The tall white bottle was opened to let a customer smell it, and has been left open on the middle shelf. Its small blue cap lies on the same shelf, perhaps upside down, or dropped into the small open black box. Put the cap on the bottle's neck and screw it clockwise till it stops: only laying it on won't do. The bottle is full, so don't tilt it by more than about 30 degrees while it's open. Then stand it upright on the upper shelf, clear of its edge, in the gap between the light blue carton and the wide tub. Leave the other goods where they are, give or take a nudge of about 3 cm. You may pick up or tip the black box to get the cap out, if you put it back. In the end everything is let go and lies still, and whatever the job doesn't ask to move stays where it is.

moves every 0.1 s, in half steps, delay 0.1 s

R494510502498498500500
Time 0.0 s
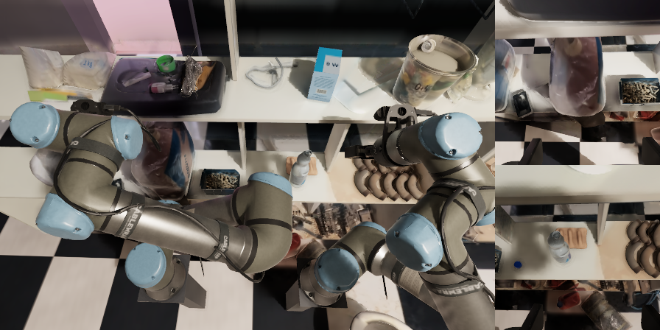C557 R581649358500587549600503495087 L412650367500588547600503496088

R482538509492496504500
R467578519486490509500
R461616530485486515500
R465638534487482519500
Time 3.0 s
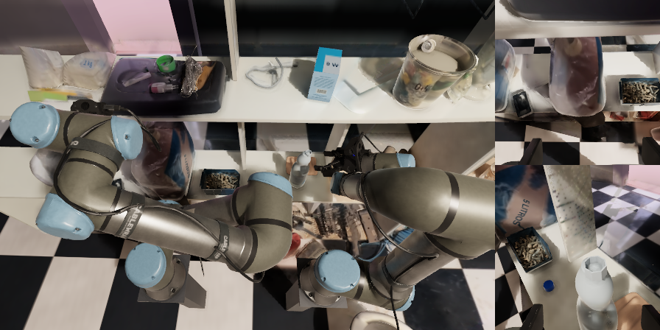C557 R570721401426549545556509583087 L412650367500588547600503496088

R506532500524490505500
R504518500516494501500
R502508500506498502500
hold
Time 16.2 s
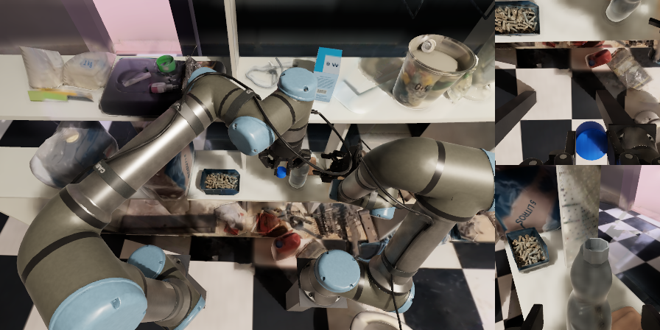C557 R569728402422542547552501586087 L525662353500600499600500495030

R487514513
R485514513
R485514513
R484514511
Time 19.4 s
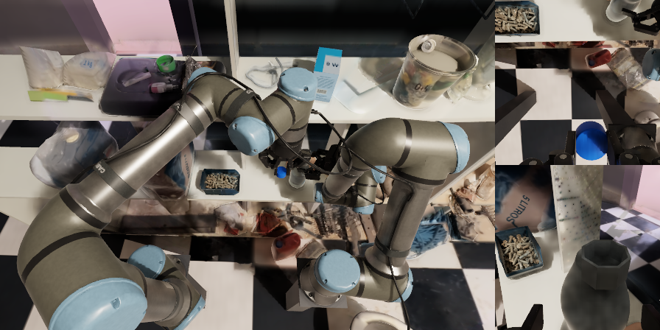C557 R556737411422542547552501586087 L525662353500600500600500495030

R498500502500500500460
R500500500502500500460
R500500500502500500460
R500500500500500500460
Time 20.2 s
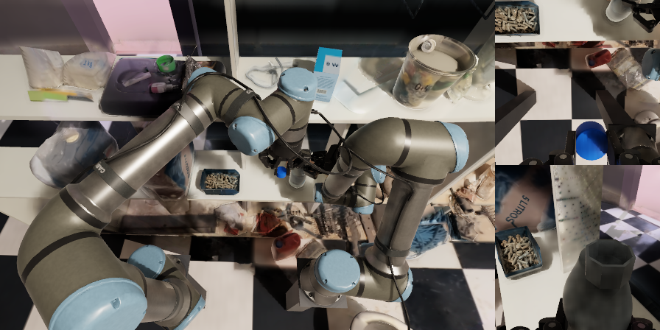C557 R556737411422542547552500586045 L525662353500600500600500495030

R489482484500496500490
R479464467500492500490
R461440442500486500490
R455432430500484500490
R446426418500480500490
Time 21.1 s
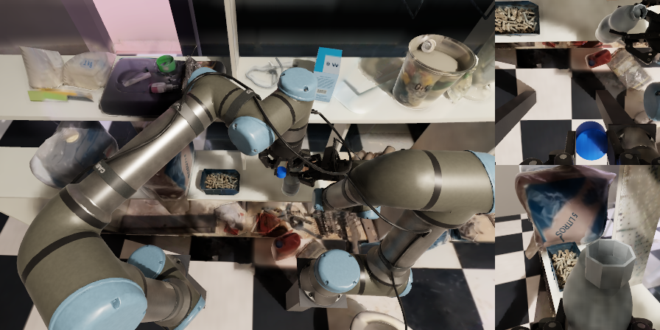C557 R542717389415543532536500593045 L525662353500600500600500495030

R444428412500478500490
R444426412500478500490
R442424410500478500490
R444426410500478502490
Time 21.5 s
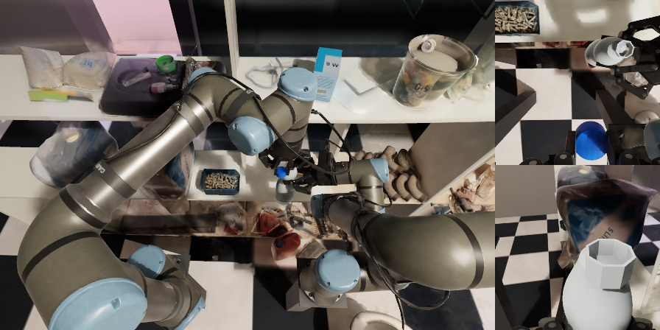C557 R531702371411543519521500598045 L525662353500600500600500495030

R446430412500478502490
R453438424500480500490
R457444432500484500490
R470462455500490500490
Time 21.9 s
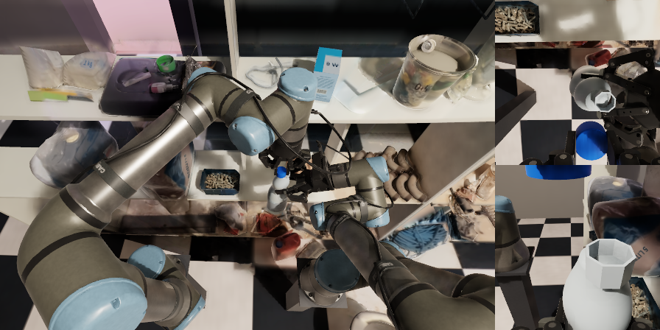C557 R523692358410542508509500600045 L525662353500600500600500495030

R481474469500494500490
R493492488
R498494494
hold
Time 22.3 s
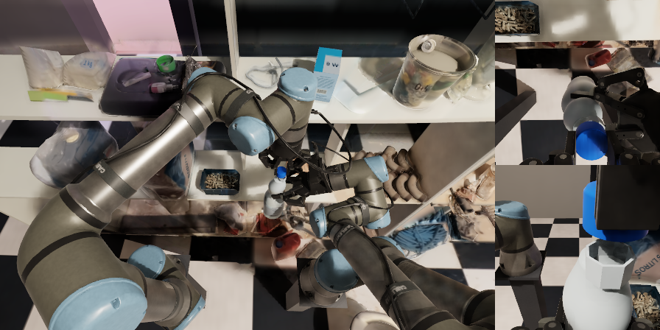C557 R519688353410543505506500600045 L525662353500600500600500495030

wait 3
L498502500
L498504502
L498504502
L498506502
L498506500
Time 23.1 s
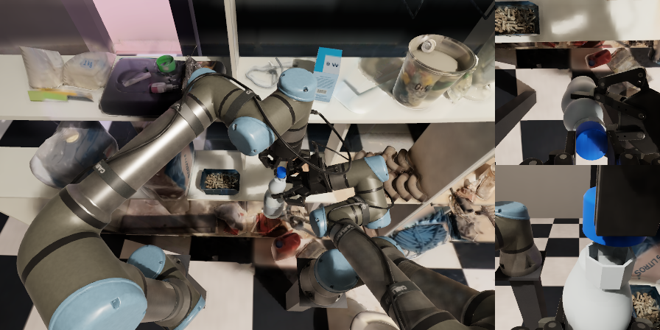C557 R519688353410543505506500600045 L525663353500600500600500495030

L498508500
L498506502
L498506502
L498506502
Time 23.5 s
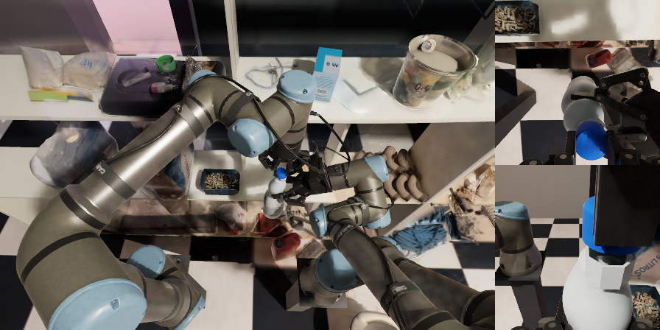C557 R519688353410543505506500600045 L525664353500600499600500495030

L498506502
L498506502
L500500500
hold
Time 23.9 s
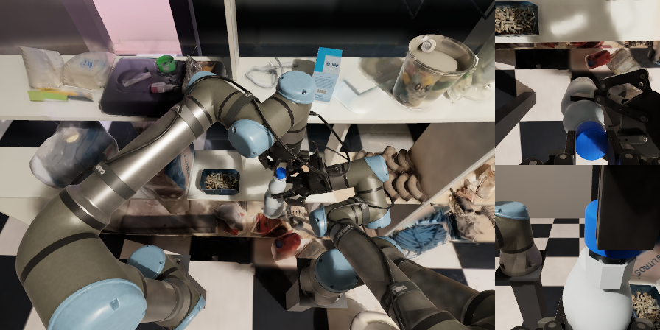C557 R519688353410543505506500600045 L525664354500600500600500495030

L500498500
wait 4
L502500498
L504500498
L506500498
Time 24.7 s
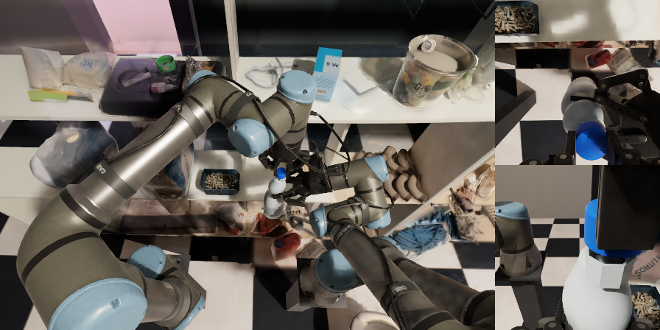C557 R519688353410543505506500600045 L526664354500600500600500495030

L504502498
L504500498
L502502498
L502504498
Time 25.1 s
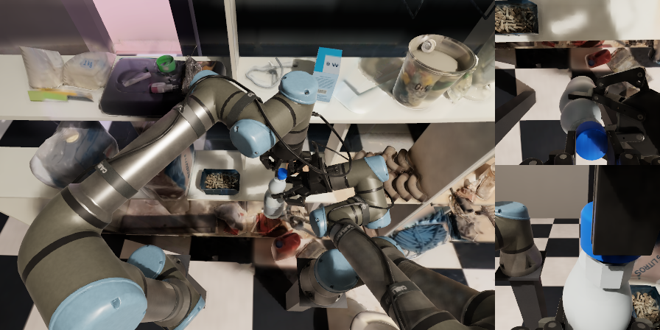C557 R519688353410543505506500600045 L526664353500600500600500495030

L500506500
L500508500
L500508500
L500506500
L500506500
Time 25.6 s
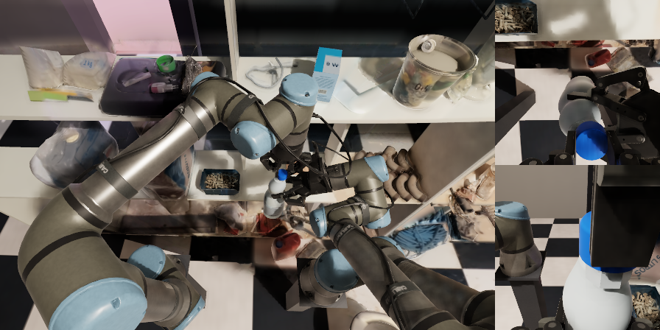C557 R519688353410543505506500600045 L526665353500600499600500495030

L500506500
L500506500
L500506500
L500506500
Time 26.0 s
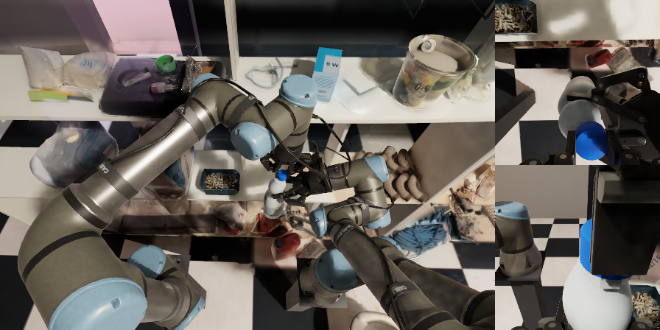C557 R519688353410543505506500600045 L527666353500600499600500495030

L500506500
L500506500
L500506500
L498506500
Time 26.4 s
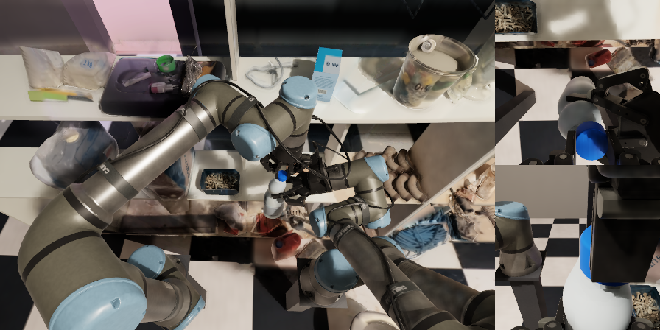C557 R519688353410543505506500600045 L527667353500600499600500495030

L500500500
hold
L500498500
hold
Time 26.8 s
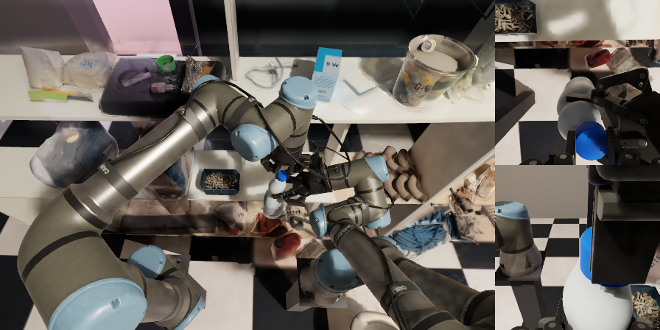C557 R519688353410543505506500600045 L527667353500600500600500495030

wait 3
L500502500500504500490
L500506500500506500490
L500508500500508500490
L500508500500518500490
L500506500500530500490
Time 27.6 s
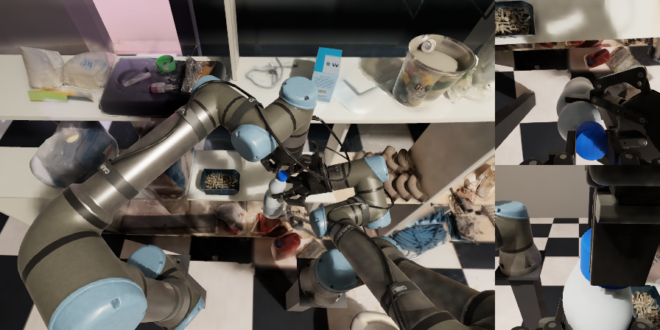C557 R520688353410543505506500600045 L527667353500600500600500491030

L498504500500538500490
L498504500500538500490
L498504500500538502490
L498504500500538502490
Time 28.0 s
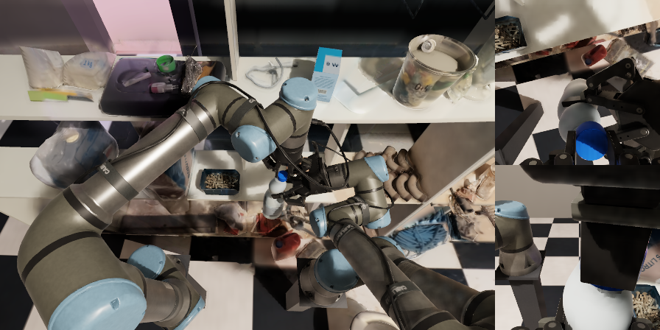C557 R520688353410543505506500600045 L527667353501600500595499469030

L498504500500538502490
L498506498498538500490
L498506498500540500490
L498506498500540500490
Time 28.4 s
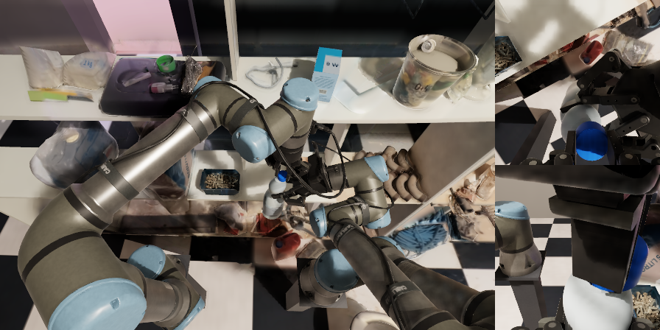C557 R519688353410543505506500600045 L527668353501600500585500447030

L498506500500538502490
L498504500498538502490
L498504500498538502490
L496504498498538502490
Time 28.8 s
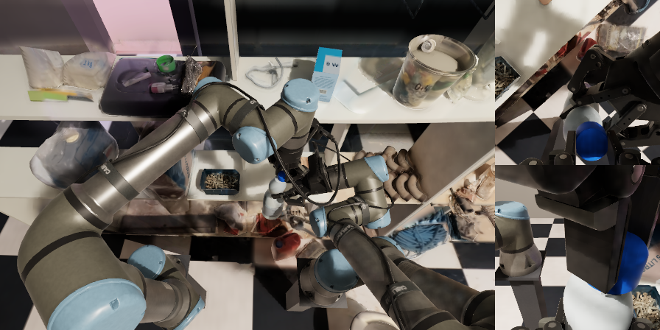C557 R519688353410543505506500600044 L527668353501600500569500428030

L498506500500538502490
L498506500500538502490
L498506500500540500490
L498504500500538500490
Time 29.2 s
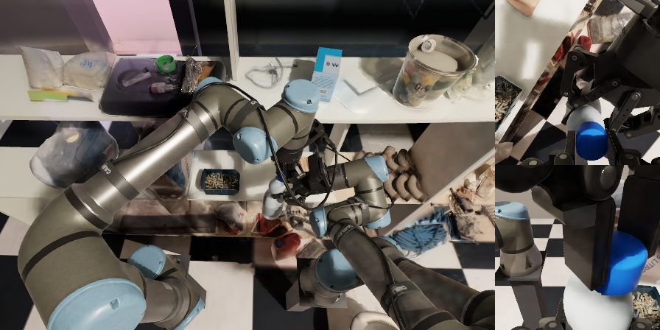C557 R519688353410543505506500600044 L527668353500600500550500413030

L498504498500538500490
L498502498500538500490
L498504498500538500490
L498502500500538500490
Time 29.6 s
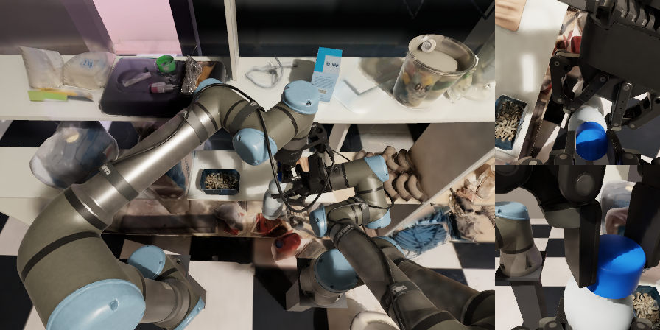C557 R519688353410543505506500600044 L527669353500600500527500404030

L498504500500538500490
L498504498500540500490
L498506498500540500490
L498504498500538500490
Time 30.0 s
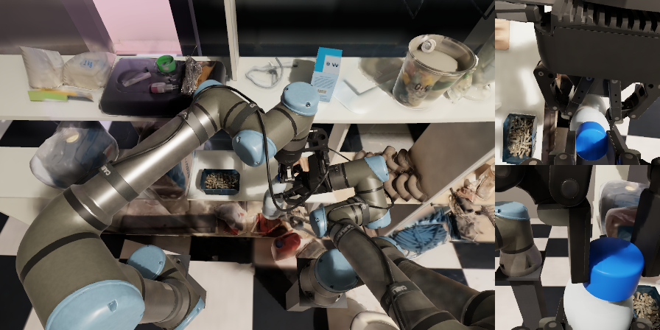C557 R519688353410543505506500600044 L527669353500600500503500400030

L498504498500538502490
L498504498500538502490
L498504498498538502490
L498504498498538500490
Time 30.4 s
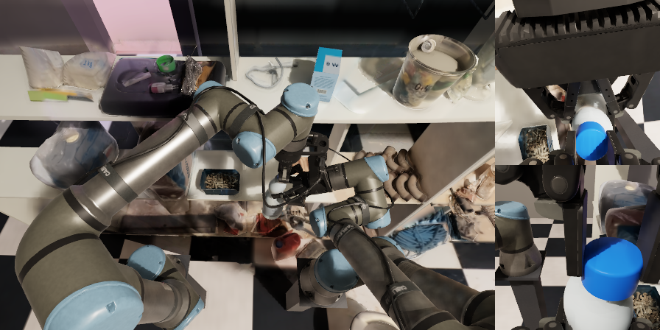C557 R519688353410543505506500600044 L527669353500600500479500402030

L498504498498538500490
L498506498500538500490
L498506498500538502490
L498506498500540502490
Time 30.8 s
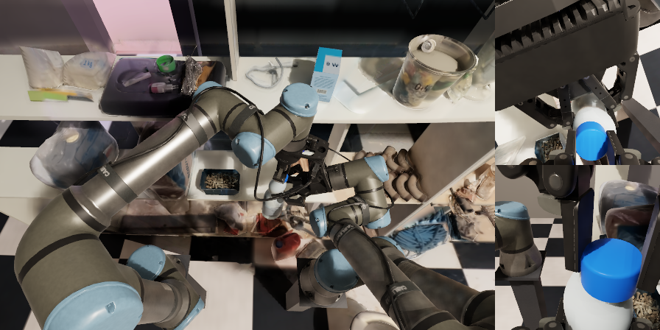C557 R519688353410543505506500600044 L527669353500600500456500410030

L498504498498554502490
L498504500498566500490
L498504500498576500490
L498504500500576500490
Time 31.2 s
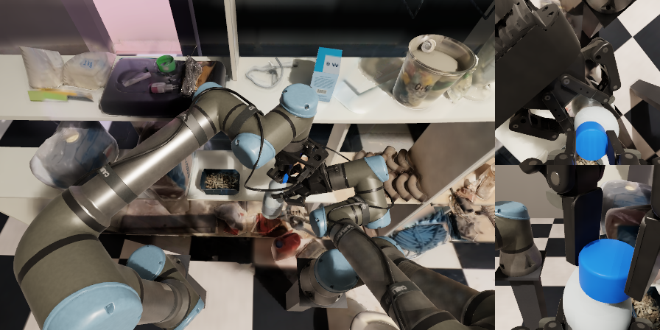C557 R519688353410543505506500600044 L527669353500600500428500431030

L498504500500578500490
L498504500500576500490
L498504500500576500490
L500500500500500500490
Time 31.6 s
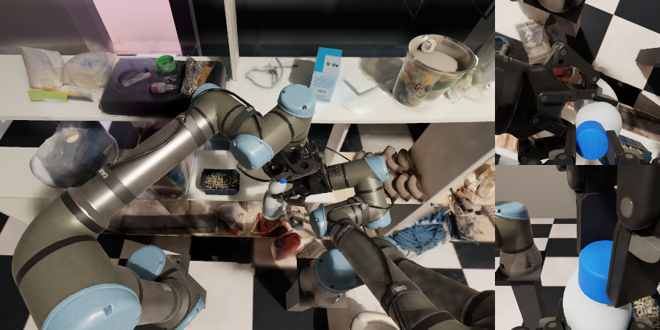C557 R519688353410543505506500600044 L527670353500600500402500479031

L500500500500500500490
L500498500500490500490
L500498500500522500490
L500498500500508500490
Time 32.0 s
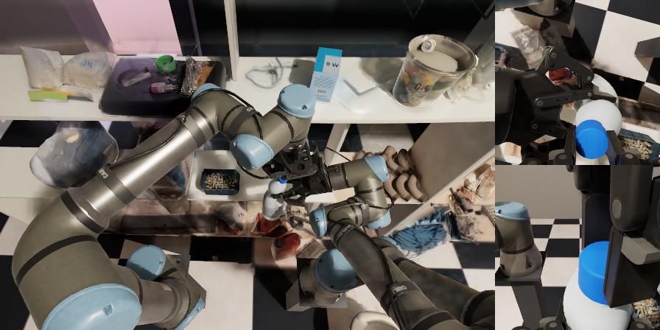C557 R519688353410542505505500600043 L527670353500600500402500479031

L500498500500516500490
L500498500500522500490
L500498500500522500490
L500496500500516500490
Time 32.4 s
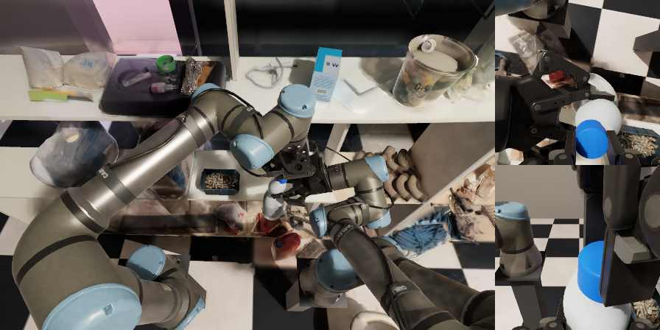C557 R519688353410543505506500600043 L527670353500600500401500488031

L500496500500510500490
hold
hold
hold
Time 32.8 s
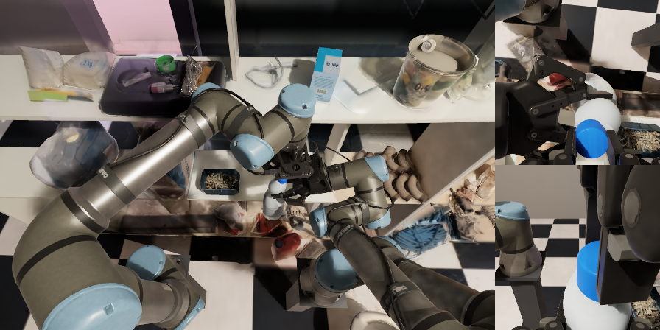C557 R519688353410543505506500600043 L527670353499600500400499494030

hold
L502498500500500498514
L502498500500500498509
L502496500500500498510
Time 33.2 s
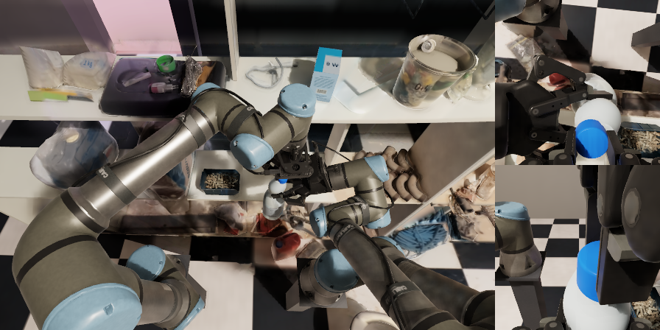C557 R519687353410543505506500600043 L527669353500600500400500494032

L498498500500500500505
L496484500
L496468500
L482458499
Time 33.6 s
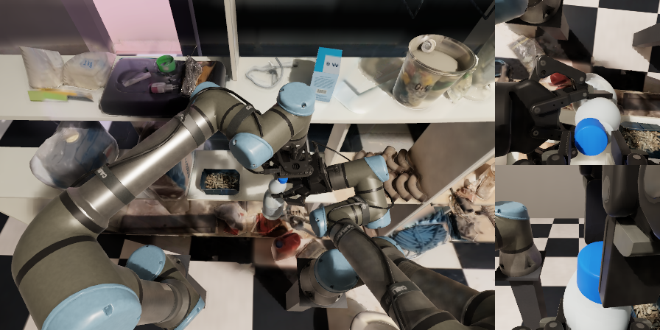C557 R519688353410543505506500600043 L527667353500600500400500494040

L468462497
L460472498500500500513
L464474500500500500513
L478488499500500500513
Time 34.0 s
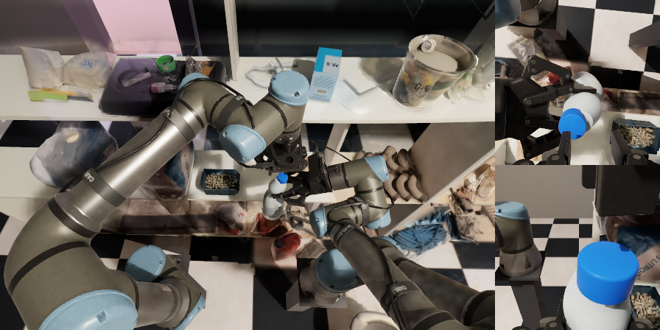C557 R519688353410543505506500600043 L522661353500600500400500494045

L490496498
hold
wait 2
R522486501500506500490
R546472504500514500490
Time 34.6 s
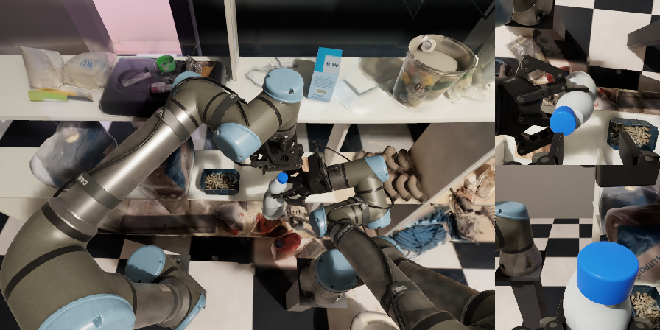C557 R520688353410543505506501600043 L520660353500600500400500494053

R574450507502526502490
R584442506502530502490
R592434506502532500490
R590430508502532500490
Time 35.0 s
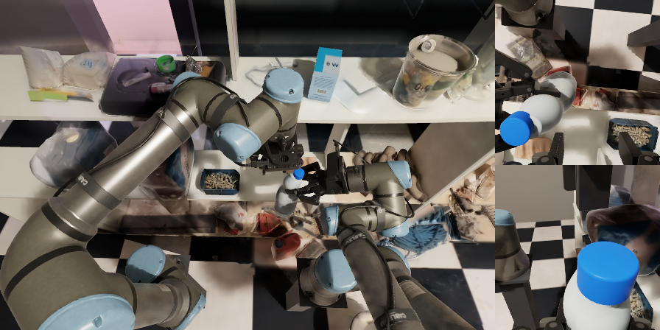C557 R532680353411542519521501598043 L520660353500600500400500494053

R585420510502532500490
R579412513502532500490
R569400513500530500490
R561396513500530500490
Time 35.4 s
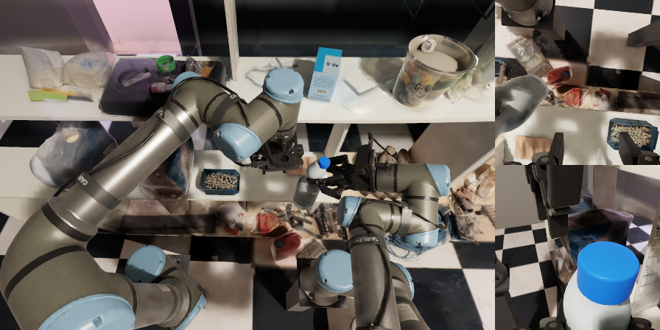C557 R548666355417542536540500592043 L520660353500600500400500494053

R553390514500530500490
R553388514502530498490
R553388516502530498490
R553388516502530500490
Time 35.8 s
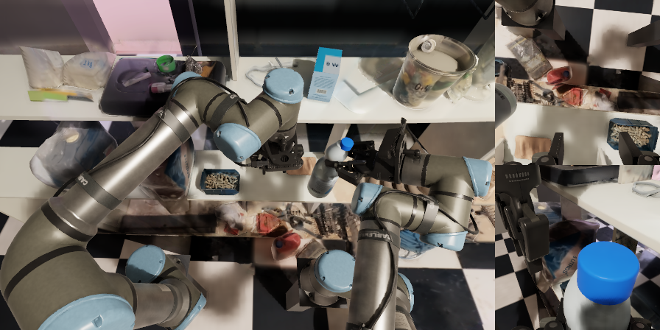C557 R558646358425542551556500583043 L520660353500600500400500494053

R553392516500530500490
R553392514500528500490
R553392514500528500490
R553390516500528500490
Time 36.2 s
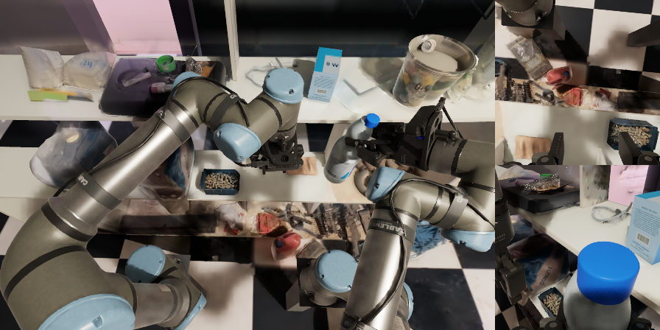C557 R567626361436542564571500571043 L520660353500600500400500494053

R553390516500530500490
R553388516500530498490
R551394526500532500490
R548398536502532498490
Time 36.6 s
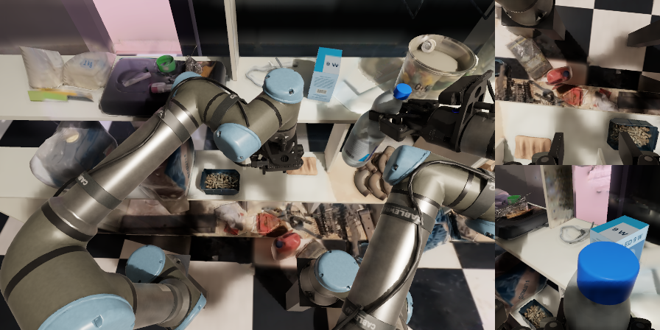C557 R576607364449543574582501557043 L520660353500600500400500494053

R541410558502534500490
R535416571502534498490
R530426585502536500490
R528430589502536500490
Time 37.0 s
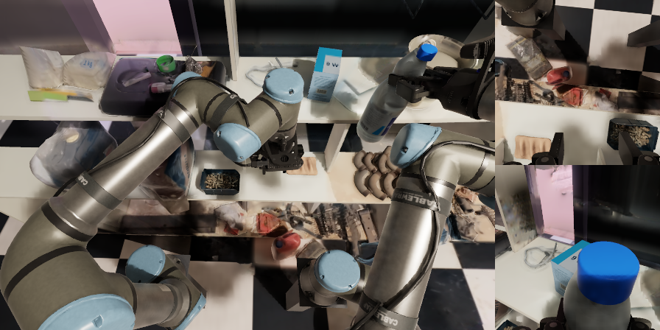C557 R584591374466543584593500538043 L520660353500600500400500494053

R522442581502532500490
R519446571502526500490
R514462547502518500490
R509470534502512500490
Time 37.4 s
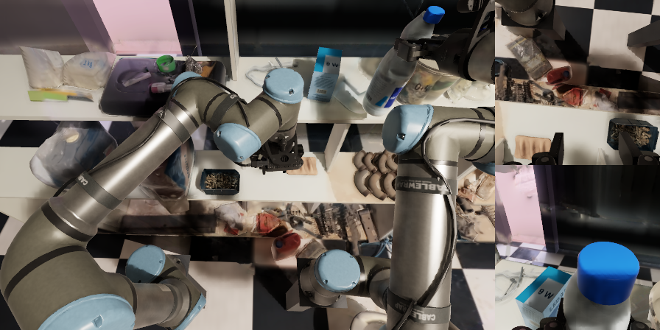C557 R588581389483543589598501518043 L520660353500600500400500494053

R505486514502506500490
R502490506
R502496500
R502494500
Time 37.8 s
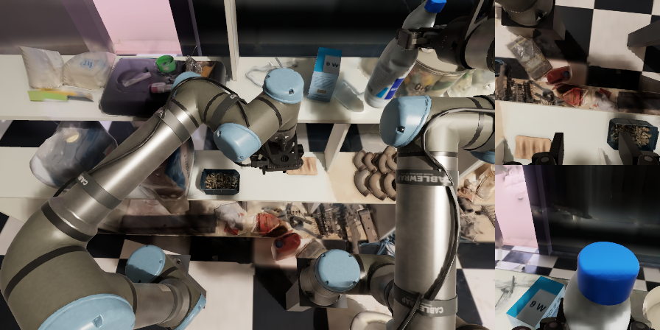C557 R589580391485543589599501516043 L520660353500600500400500494053

R500494500
R500494500
R500496500
R502496498
R503512526500502500490
R508548586500508498490
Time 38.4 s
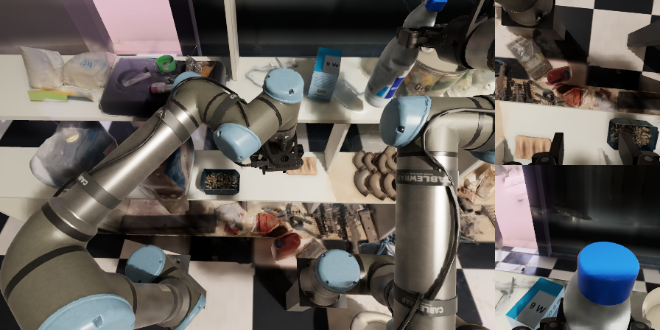C557 R589579392486542590599500516043 L520660353500600500400500494053

R508586638500514500490
R506586628498512500490
R501548566498506500490
R499514518
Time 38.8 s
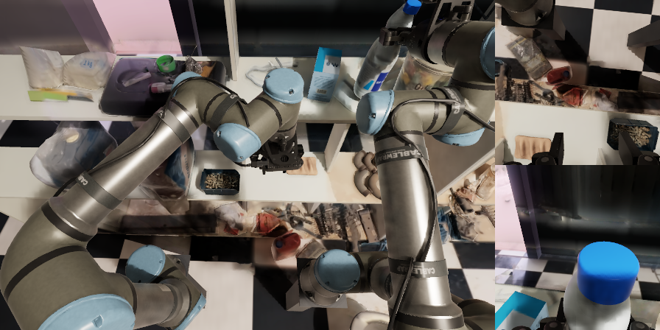C557 R590591411492542590600500509043 L520660353500600500400500494053

hold
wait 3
R500504500
R500504500
R500506500
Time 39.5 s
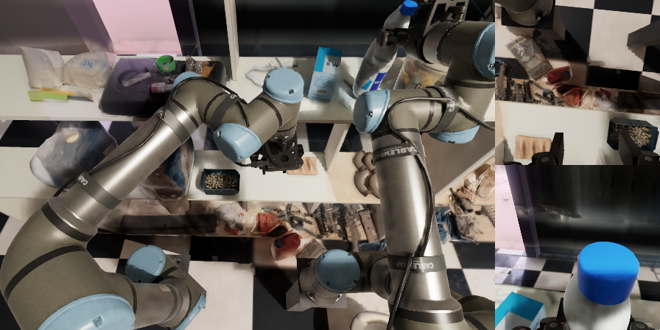C557 R590593412492543590600500509043 L520660353500600500400500494053

R500504500
R500506500
R500504500
hold
